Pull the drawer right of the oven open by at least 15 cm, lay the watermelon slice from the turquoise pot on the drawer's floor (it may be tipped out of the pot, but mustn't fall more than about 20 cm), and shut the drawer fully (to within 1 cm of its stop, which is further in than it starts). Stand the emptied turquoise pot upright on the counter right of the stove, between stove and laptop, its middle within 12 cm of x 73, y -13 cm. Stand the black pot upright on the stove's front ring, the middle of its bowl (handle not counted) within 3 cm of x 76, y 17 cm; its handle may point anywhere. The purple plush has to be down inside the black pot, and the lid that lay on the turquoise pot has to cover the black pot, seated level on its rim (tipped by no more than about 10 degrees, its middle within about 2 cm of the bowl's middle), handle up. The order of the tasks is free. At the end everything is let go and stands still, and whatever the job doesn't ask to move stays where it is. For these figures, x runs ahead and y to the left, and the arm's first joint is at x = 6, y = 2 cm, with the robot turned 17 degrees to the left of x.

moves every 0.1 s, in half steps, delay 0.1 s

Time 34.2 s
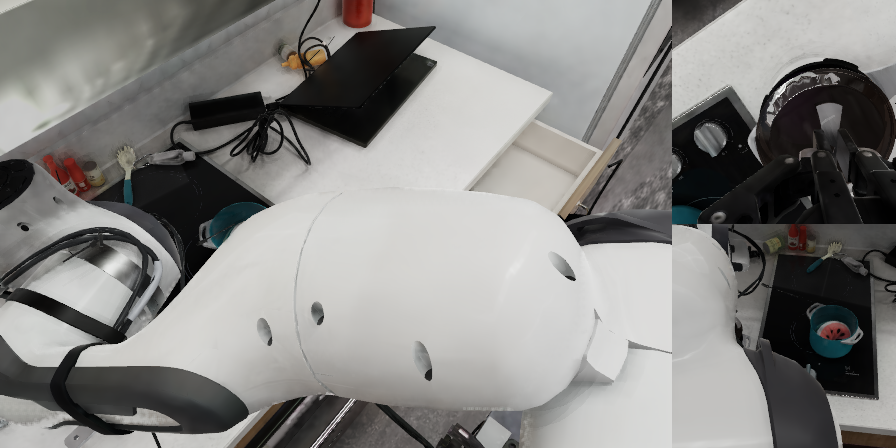C553 R437663313500600500405500468012e542562267

hold
R496500503
R496500503
R496500503
R495500502
R496500500
R496500500
R495500502
R495500502
R495500502
R495500502
R495500502
R497500501
R497502501
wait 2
R498510499
R497516496497500501490
R497520496
R498524495
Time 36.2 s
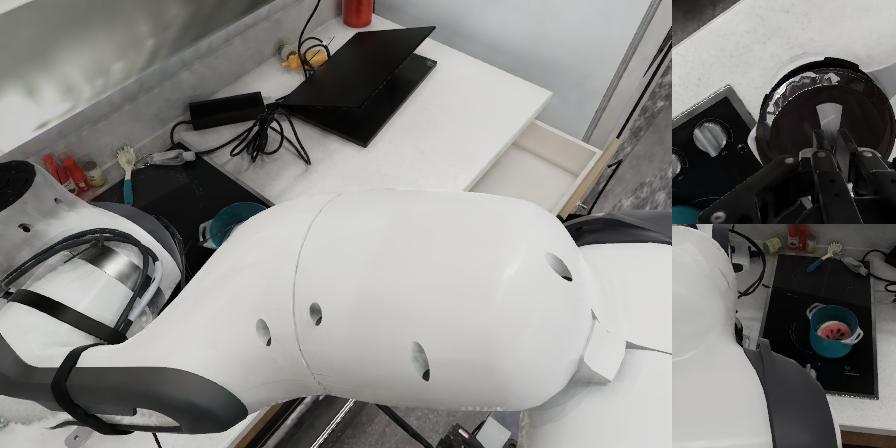C553 R437664313500600500405500468012e541562267

R498524495
R501522494495500502490
R502520492
R504516493
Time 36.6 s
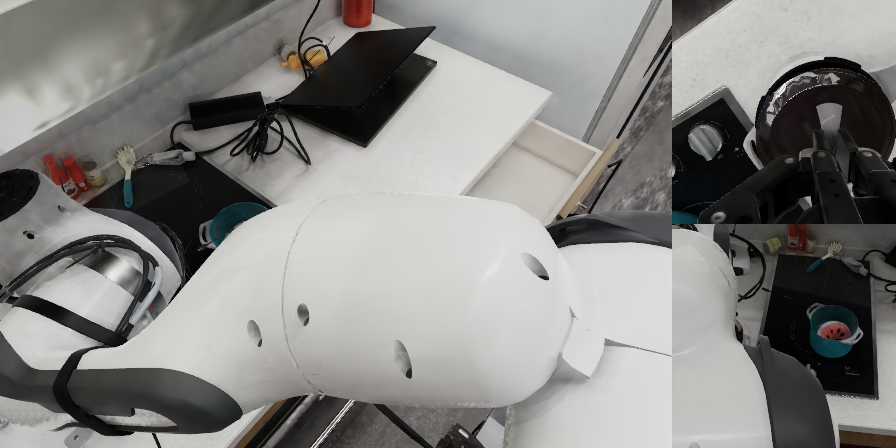C553 R436667314500600500405500468012e540563267

R504512493
R504508493
R504506493
R505506491
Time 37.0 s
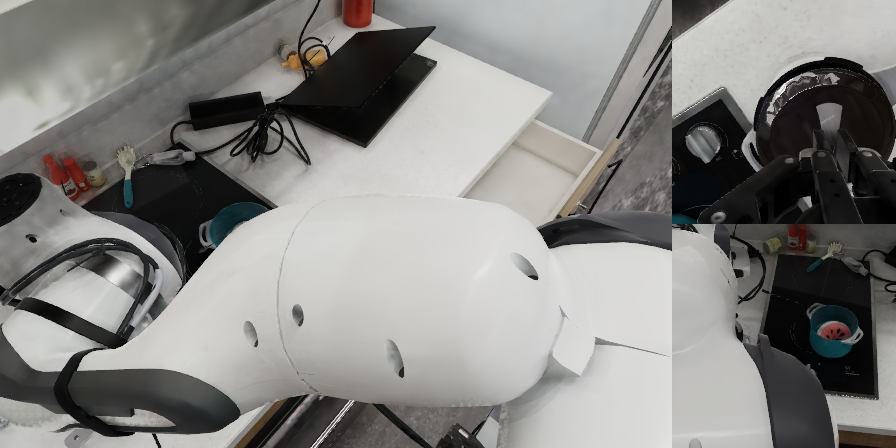C553 R436668314501600500405500468012e540564268

R505506491
R505504494
R505502496
R504498497
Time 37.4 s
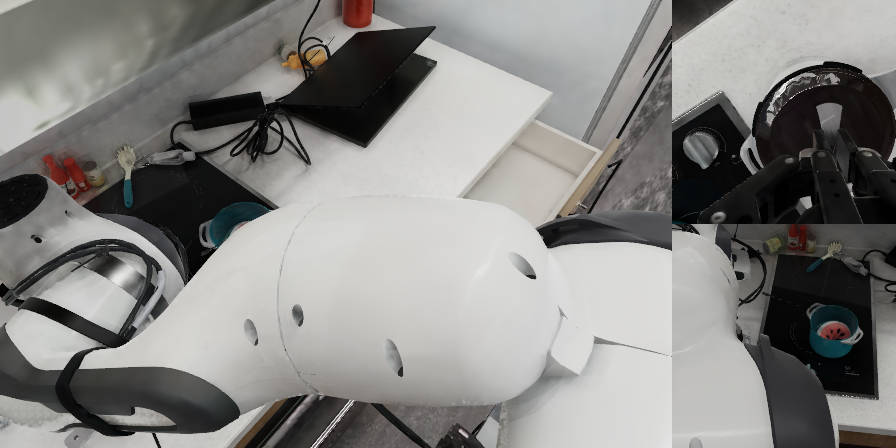C553 R436669313500600498405499468012e540564268

R504496497
R502496496
R502496496
R502496496
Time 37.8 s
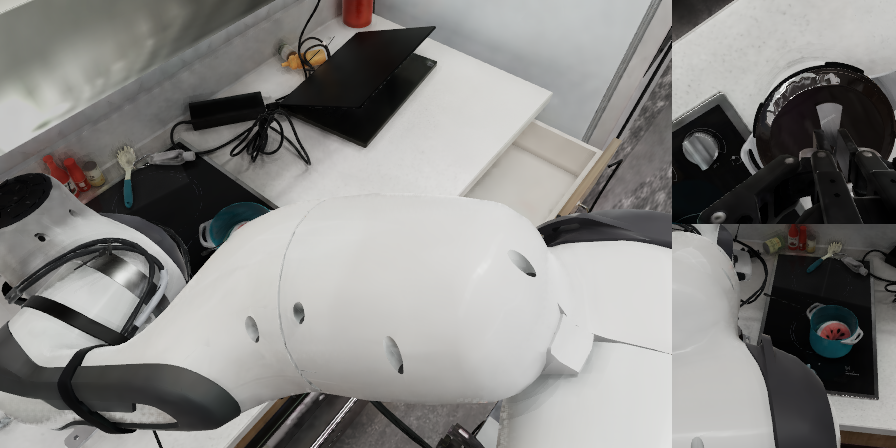C553 R436669313500600497405499468012e540564268

R503496499
R503496499
hold
hold
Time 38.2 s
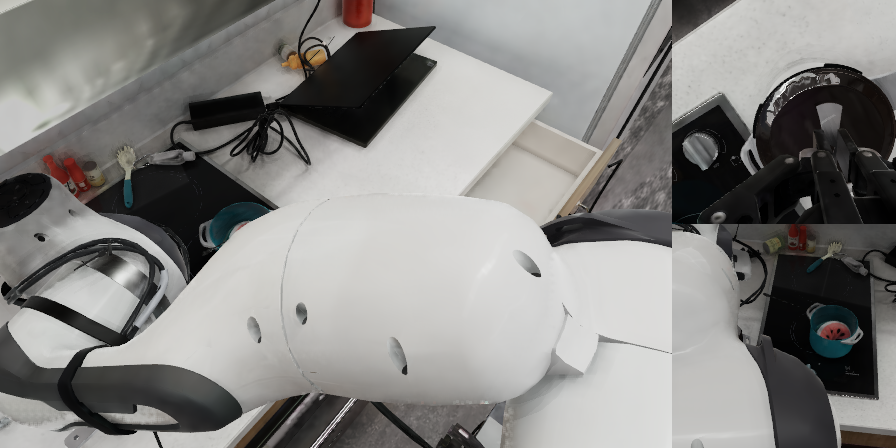C553 R436668313499600498405499468012e540563268

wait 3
R499506502
R499510502
R499512502
R499514502
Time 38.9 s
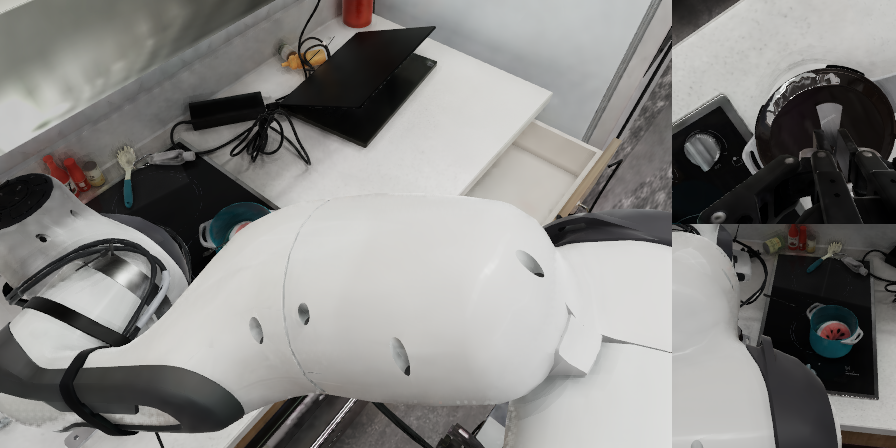C553 R437669312500600497405499468012e540563268

R497510501
R496508503
R496506503500500500528
R496506503500500500528
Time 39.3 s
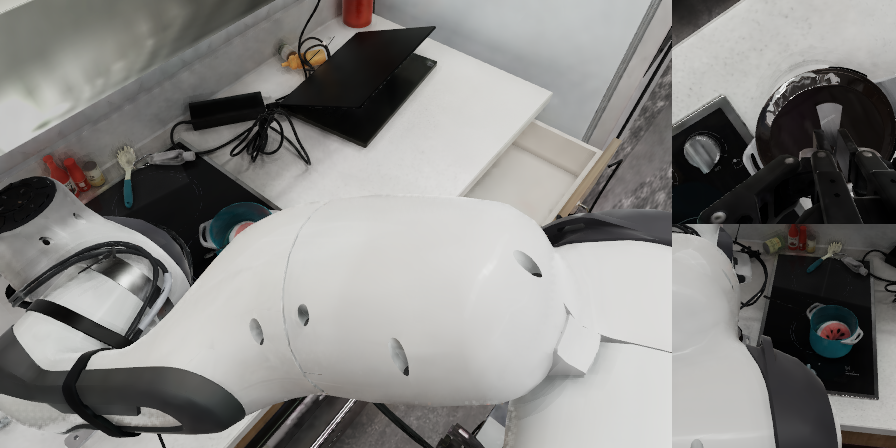C553 R437669312500600497405499468012e540563268

R496506503500500500527
R496506503500500500518
R495506502500500500509
R495504502
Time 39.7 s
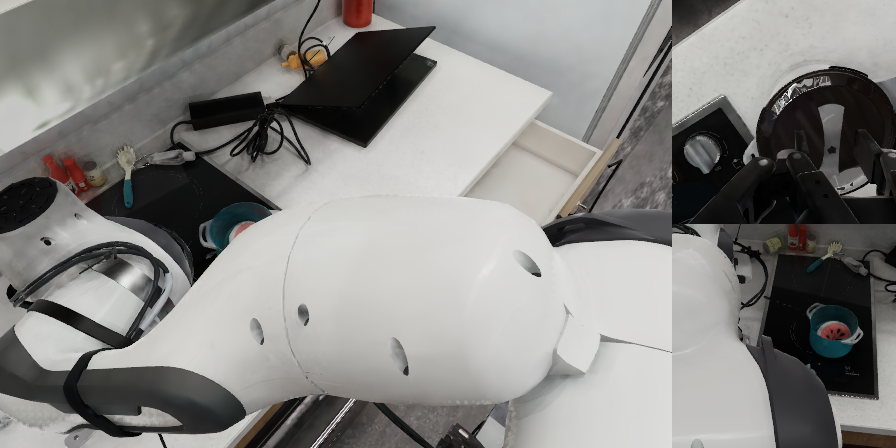C553 R437670313499600498405499468040e540563268

R495504502
R496502503
R496502503
hold
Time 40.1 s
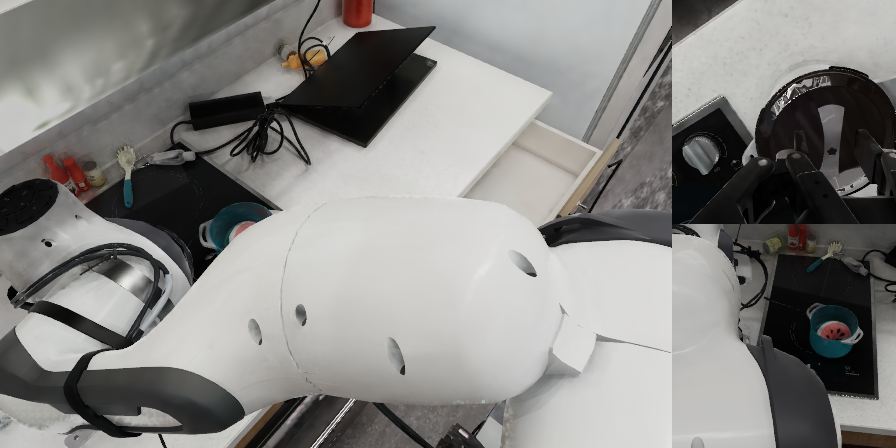C553 R437670313500600497405499468040e540563268

hold
R497498501
R497486501
R497476501
R500456500
R504440497
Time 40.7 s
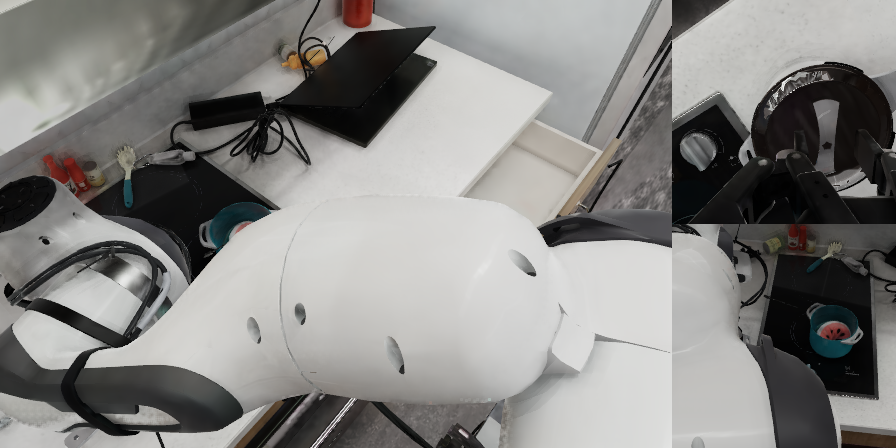C553 R436669313498600498405498468040e540563268

R525448522509502500500
R543460547519504503500
R562474568528504503500
R571488580533506506500
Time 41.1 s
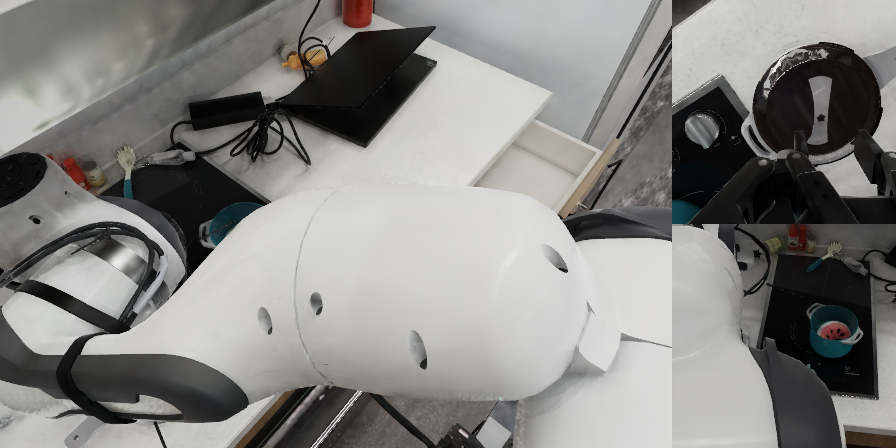C553 R435663318496600502405497468040e542562267

R576494580537508508500
R577496578537510508500
R565496549526508507500
R563496548526508507500
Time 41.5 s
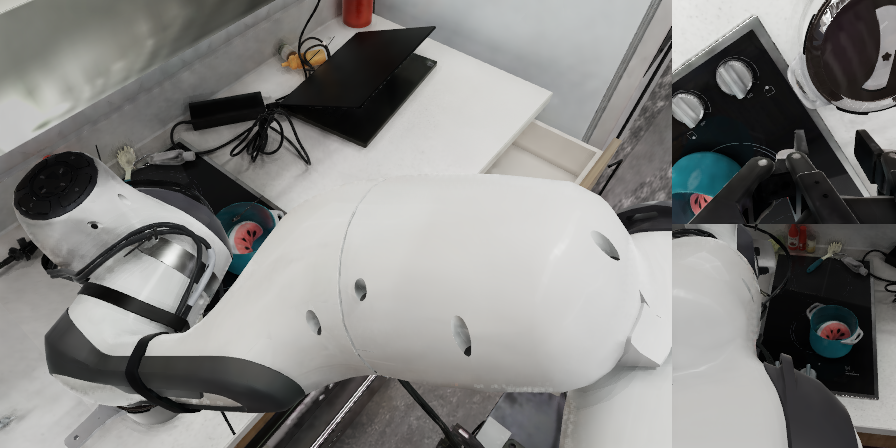C553 R442663331493598518405498470040e547560267

R564496556528506508500
R569498567532508508500
R558498548524506506500
R558498548524506506506
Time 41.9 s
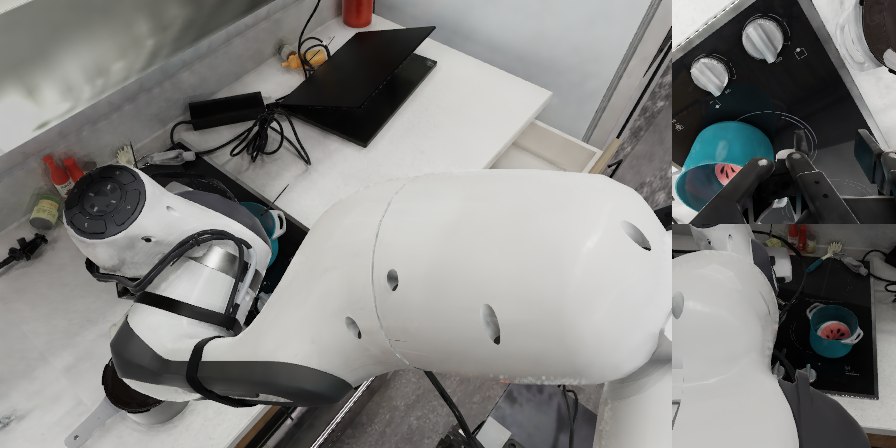C553 R449664342490594531404499471040e550558266

R558494553524506506506
R563494564528506508500
R554494548521506507500
R556496549520506506500
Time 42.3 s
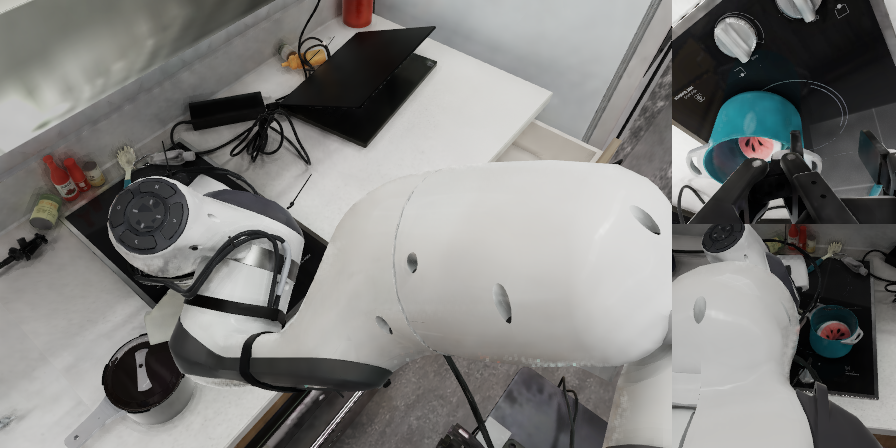C553 R455664352488590543404500473046e552557267

R556494552520506506500
R563492562524506506500
R553492546518506505500
R555494546517506507500
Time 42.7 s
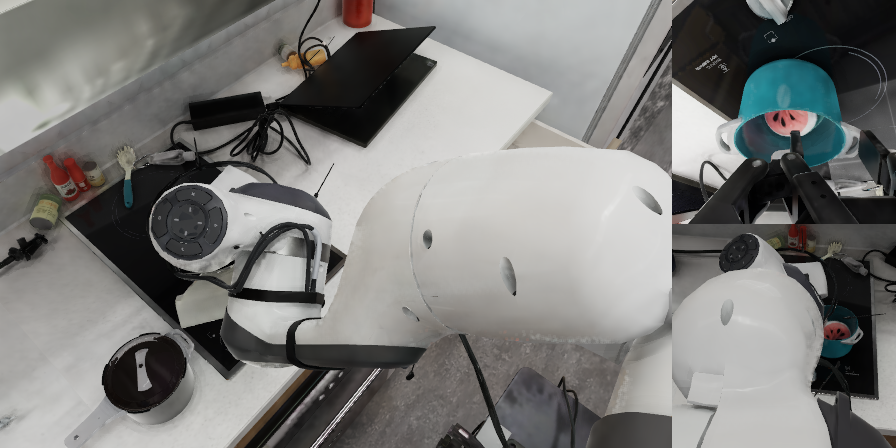C553 R462664362488584552403502475046e554557268

R554494548519506507500
R557496555520506508500
R549498544517504507500
R543502538512504506500
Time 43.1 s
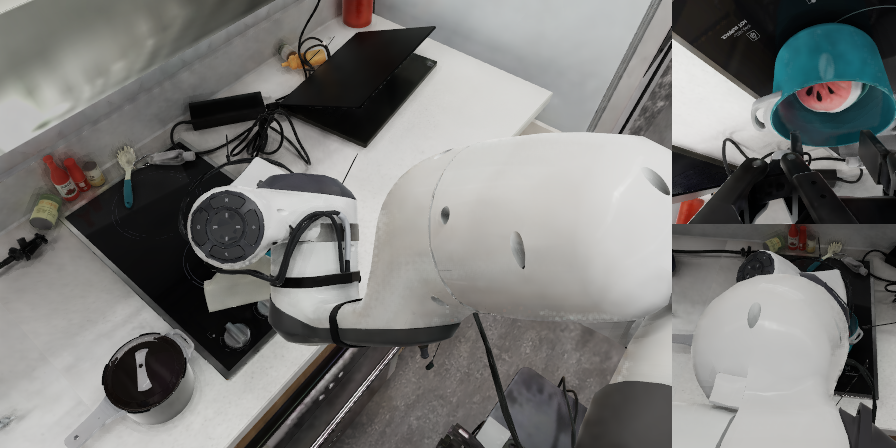C553 R469663372487578561403502477046e555557270

R534502531511502506500
R529504526511502506500
R526504523508502506500
R521504520506502505500
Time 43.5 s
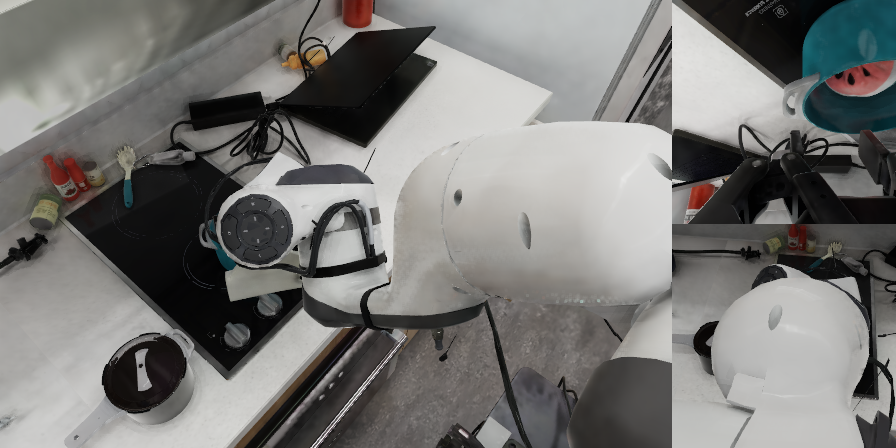C553 R474663378487575565402502478046e556557271

R519504516506502505500
R515502515506502505500
R512502515504500505500
R511500514504500505500
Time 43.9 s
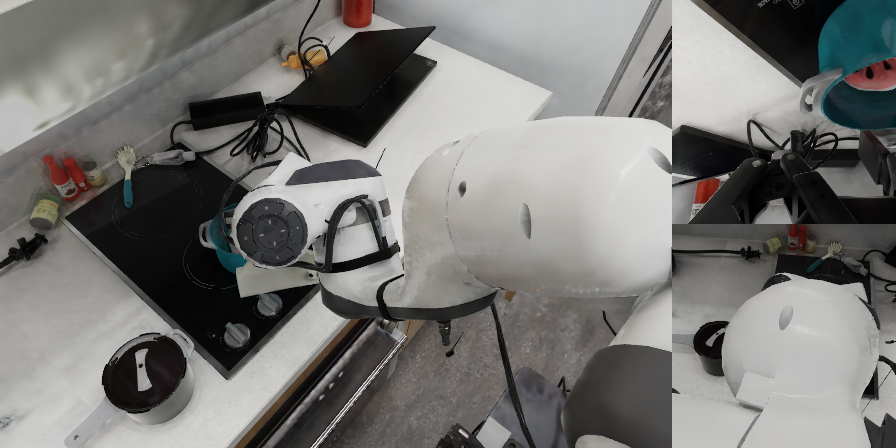C553 R477664380486573567402501479046e556558272

R510500516505500503500
R507500513505500503500
R503500508
hold
